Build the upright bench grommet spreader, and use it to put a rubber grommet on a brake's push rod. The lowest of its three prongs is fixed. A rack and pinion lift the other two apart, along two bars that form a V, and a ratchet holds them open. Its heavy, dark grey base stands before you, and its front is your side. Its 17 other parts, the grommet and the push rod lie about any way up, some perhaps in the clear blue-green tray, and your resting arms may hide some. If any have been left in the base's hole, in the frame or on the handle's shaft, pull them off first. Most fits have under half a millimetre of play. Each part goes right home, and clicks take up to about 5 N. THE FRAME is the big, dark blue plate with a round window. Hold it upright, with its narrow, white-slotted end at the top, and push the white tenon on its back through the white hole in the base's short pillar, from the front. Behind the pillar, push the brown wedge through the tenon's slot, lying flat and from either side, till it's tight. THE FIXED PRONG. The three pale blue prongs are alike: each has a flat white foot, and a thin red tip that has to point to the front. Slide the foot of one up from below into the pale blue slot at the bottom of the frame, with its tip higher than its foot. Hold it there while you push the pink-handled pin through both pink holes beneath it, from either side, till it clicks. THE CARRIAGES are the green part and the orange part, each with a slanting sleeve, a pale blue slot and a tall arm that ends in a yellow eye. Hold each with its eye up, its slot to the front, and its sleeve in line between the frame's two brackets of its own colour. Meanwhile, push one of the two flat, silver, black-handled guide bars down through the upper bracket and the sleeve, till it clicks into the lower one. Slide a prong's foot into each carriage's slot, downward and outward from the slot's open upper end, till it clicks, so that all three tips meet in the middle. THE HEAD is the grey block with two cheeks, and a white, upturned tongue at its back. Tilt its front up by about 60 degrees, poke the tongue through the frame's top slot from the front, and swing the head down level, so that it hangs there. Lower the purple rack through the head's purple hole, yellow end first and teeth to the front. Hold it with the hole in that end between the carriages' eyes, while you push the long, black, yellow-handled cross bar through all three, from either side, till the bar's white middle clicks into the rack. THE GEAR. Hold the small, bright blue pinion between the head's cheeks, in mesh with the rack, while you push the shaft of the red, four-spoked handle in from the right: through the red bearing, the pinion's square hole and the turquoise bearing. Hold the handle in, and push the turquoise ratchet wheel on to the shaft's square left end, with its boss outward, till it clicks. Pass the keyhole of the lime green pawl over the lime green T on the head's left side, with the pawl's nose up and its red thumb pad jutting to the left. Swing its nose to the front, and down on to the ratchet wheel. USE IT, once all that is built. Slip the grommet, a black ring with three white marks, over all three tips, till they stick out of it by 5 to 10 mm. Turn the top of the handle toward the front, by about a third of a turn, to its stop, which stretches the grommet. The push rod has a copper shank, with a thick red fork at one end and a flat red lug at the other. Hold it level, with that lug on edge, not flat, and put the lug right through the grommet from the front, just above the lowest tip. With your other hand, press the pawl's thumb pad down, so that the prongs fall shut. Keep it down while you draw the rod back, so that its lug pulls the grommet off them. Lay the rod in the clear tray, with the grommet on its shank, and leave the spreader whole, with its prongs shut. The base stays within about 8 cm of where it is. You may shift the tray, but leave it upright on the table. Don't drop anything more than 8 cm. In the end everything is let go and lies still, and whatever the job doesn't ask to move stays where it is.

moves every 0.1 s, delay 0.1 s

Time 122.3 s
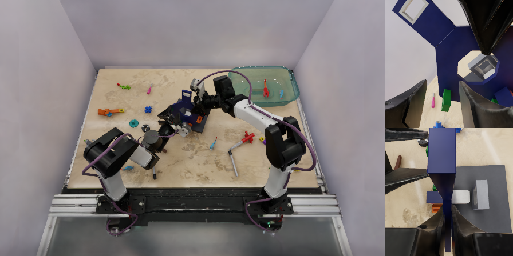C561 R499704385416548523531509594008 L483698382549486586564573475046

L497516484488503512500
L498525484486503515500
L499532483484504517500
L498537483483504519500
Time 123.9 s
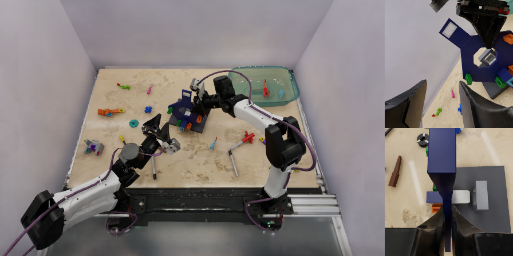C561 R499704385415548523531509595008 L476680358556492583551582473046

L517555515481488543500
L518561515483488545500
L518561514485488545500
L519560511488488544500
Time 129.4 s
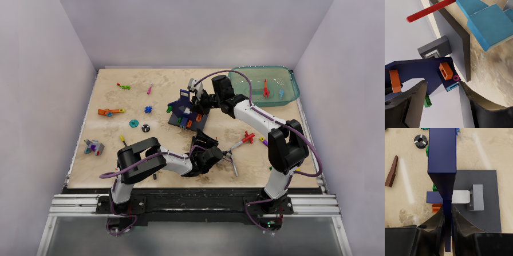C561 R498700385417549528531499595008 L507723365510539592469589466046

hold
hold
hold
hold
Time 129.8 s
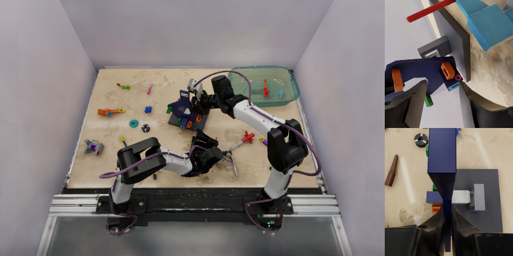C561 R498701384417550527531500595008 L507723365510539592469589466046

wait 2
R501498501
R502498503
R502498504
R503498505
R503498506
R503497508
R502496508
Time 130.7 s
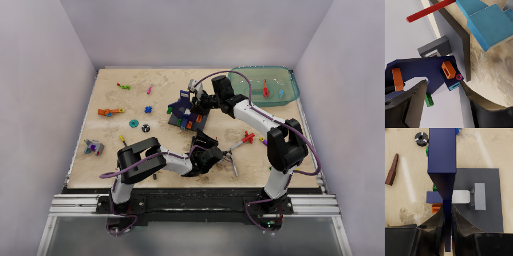C561 R498702384417550526531501595008 L507723365510539592469589466046

R502495508
R501494507
R501494506
R501495505
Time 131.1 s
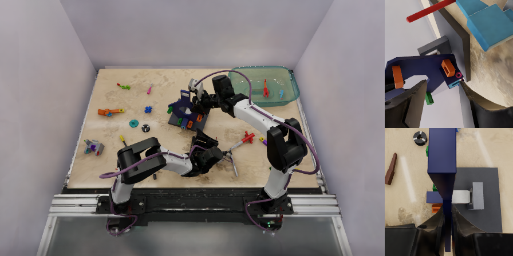C561 R499702385418550526531501595008 L507723365510539592469589466046

R501495505
R501495505
R501496505
R500497503
hold
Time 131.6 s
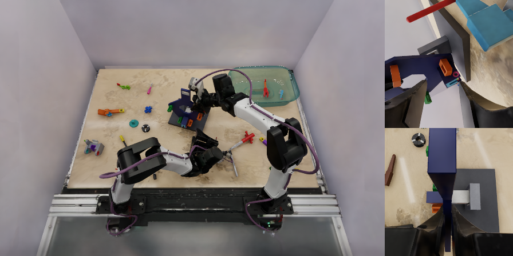C561 R499701386417550527531500595008 L507723365510539592469589466046

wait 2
R500500502
R501500504
R502500506
R502500507
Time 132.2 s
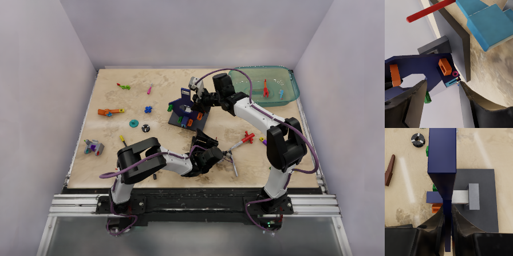C561 R499701387417550527531500595008 L507723365510539592469589466046

R502499508
R503500510
R503500511
R503500513503501499493
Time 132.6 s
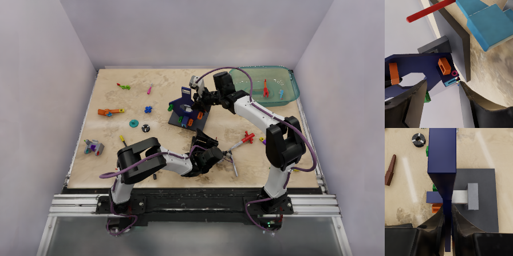C561 R500701388417550525530503595008 L507723365510539592469589466046

R504500514504501499493
R504501515505502498493
R504501517505502499493
R505501519506502498493
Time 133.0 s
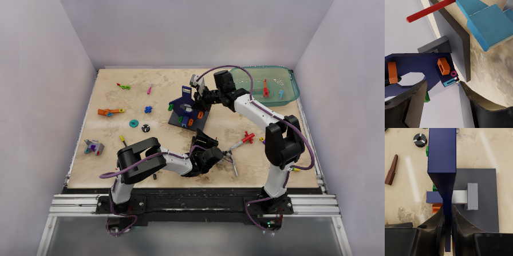C561 R500701388416550523529505596008 L507723365510539592469589466046

R505501520506503498493
R506501522508503498493
R506501523509504498493
R507501525510504498493
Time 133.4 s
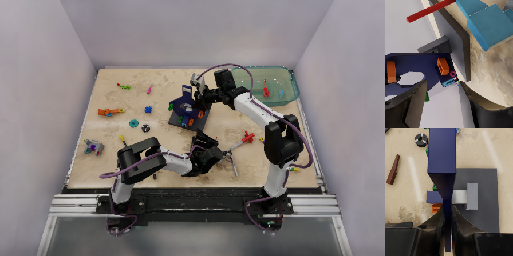C561 R500701389416550521528507596008 L507723365510539592469589466046

R507501526510504497493
R508501528510505497493
R507501527511505497493
R507501526511505497493
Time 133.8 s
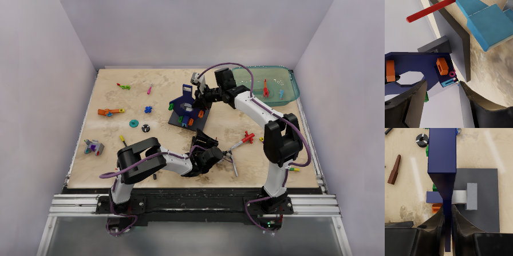C561 R500700390416550520527508596008 L507723365510539592469589466046

R506501524511505497493
R505501523510505497493
R505501522510505497493
R505501522510505497493
R505501522510505498493
R505501522510505498493
R505501522510505498493
R505501522510505498493
R505501522510505498493
R505501522510505498493
R505501522510505498493
R505501522510505498493
R500500500500500500493
hold
hold
R501501502
R501500501
R500500501
R500500500500500500493
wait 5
R500501499502501500493
R500501498504501500493
R499502496505502500493
R497502494507502500493
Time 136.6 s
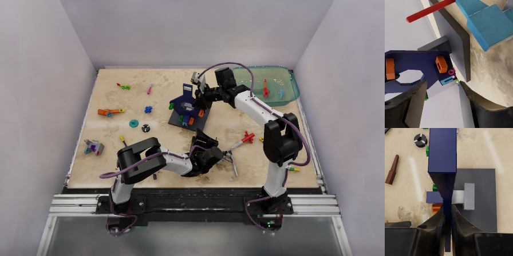C561 R501700390415549520527508596008 L507723365510539592469589466046

R496502493508502500493
R497502494508503499493
R499502496508504499493
R500502498507504500493
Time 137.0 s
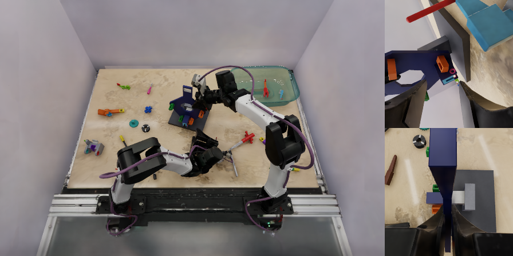C561 R500701389415547523528503596008 L507723365510539592469589466046

R501501500506504500493
R501500502504505500493
R502500504502505500493
R502499506501505500493
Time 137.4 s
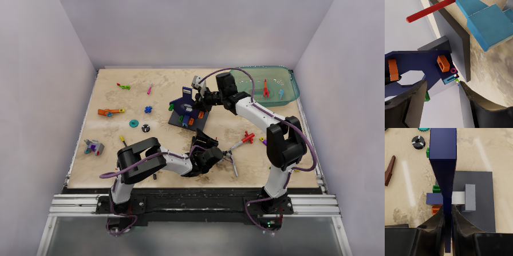C561 R500701389415546525528501596008 L507723365510539592468589466046

R502499507501504499493
R502499508500503498493
R501498508500502497493
R501498508500501495493
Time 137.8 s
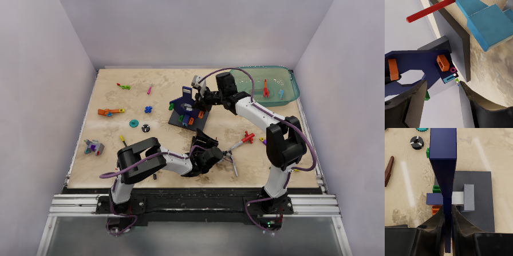C561 R500701390416546527530500595008 L507723365510539592468589466046

R500499500499500495493
R498499498500499495493
R496499497501500495493
R494499496502500494493
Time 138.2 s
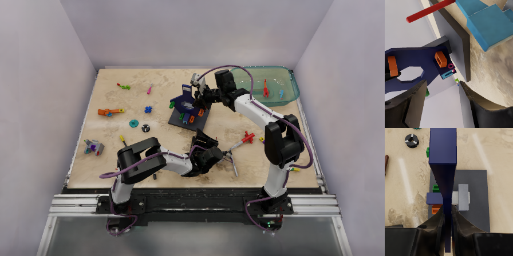C561 R501701392417549527530500595008 L507723365510539592468589466046

R495499497502502495493
R495498498501503496493
R496498499500502497493
R497497499
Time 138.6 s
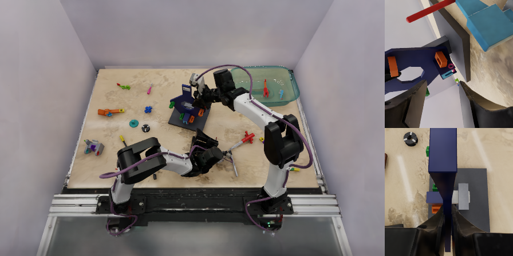C561 R500701392418551527531499595008 L507723365510539592468589466046

R499498500500501499493
R500498500501500500493
R501498500501500502493
R501499498502500502493
R501499498502500502493
R501499498502500502493
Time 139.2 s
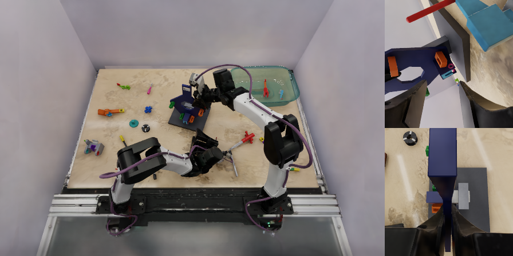C561 R500701392419551527531500595008 L507723365510539592468589466046

R500499497
R499499497
R499499497
R500499497
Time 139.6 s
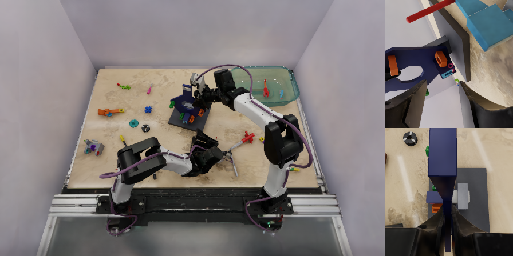C561 R501701392418551527531499595008 L507723365510539592468589466046

R499499498
R499499498
R499498498
R499498498
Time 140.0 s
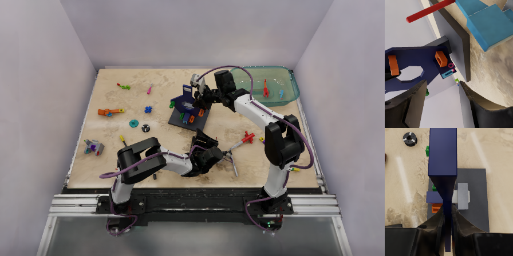C561 R501701392418550528531498595008 L507723365510539592468589466046

R499498498
R499498499
R499498499
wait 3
R502499501500500501493
R504500503500499502493
R504500503501499503493
R504501503502500503493
R504500503502501503493
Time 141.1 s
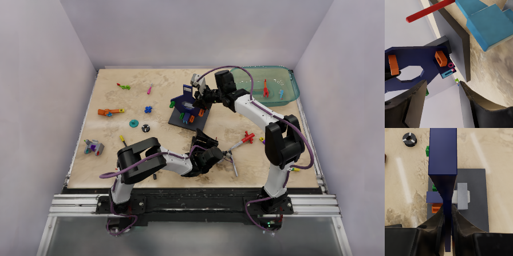C561 R501701392417549528531498595008 L507723365510539592468589466046

R504500504502502503493
R504500506
R505499508500501501493
R505499509499500500493
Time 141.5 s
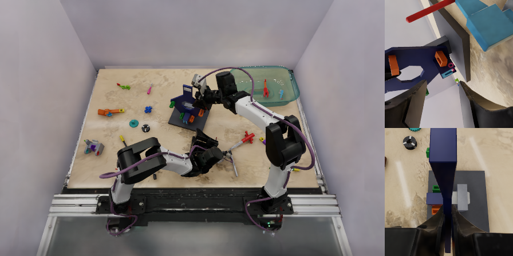C561 R501701392416546529532498595008 L507723365510539592468589466046

R504499510498500499493
R504499511498499497493
R504499511498498496493
R502499507499498495493
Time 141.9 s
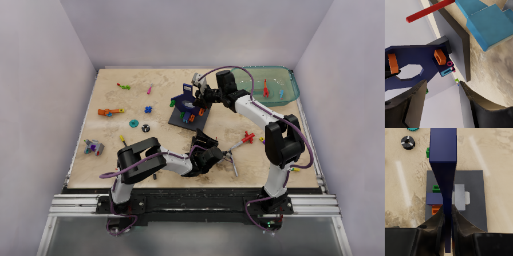C561 R501701394417547529532498595008 L507723365510539592468589466046

R500499503499497495493
R498499502500498495493
R496499501501499494493
R496499501501500495493
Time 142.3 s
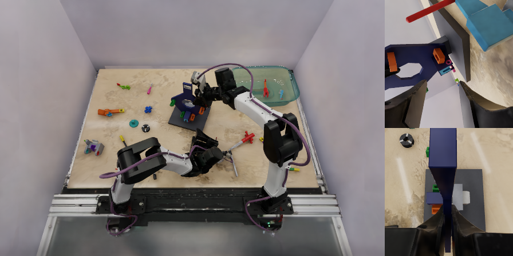C561 R501701394418550528532499595008 L507723365510539592468589466046

R497499502500501496493
R498498503500501497493
R498498503499501498493
R500498504499500499493
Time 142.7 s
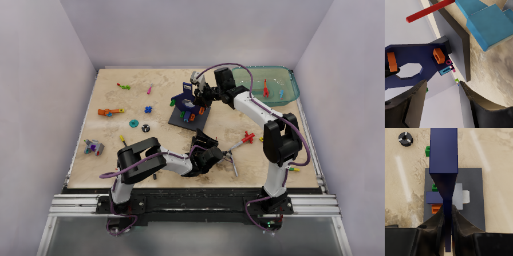C561 R501701394419551528532499595008 L507723365510539592468589466046

R502498504500499500493
R503499503
R504499503502499502493
R502500502
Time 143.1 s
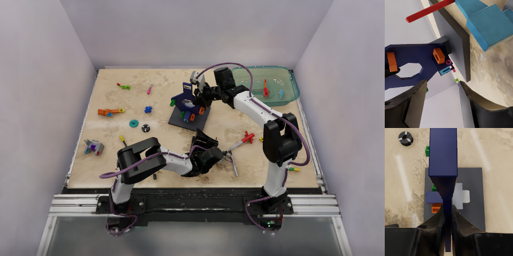C561 R501701394419552528532499595008 L507723365510539592468589466046

R502500502
R502500502
R502500502
R502500502
R502500502
R502500502
hold
